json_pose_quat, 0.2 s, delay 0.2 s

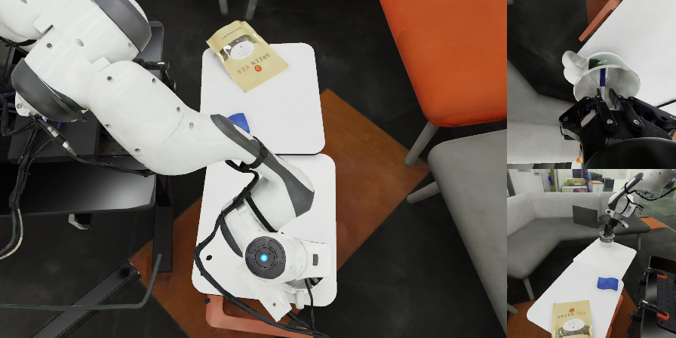R 541 -444 73, 30 22 -93, -57 82 1, 26. Camera 400 -722 1098, 3 45 -89, 100 -7 0
{"arm": {"position": [0.541, -0.444, 0.073], "rotation": [0.182, -0.295, 0.936, 0.062], "gripper": 0.026}}

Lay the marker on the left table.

{"arm": {"position": [0.545, -0.445, 0.070], "rotation": [0.179, -0.297, 0.936, 0.058]}}
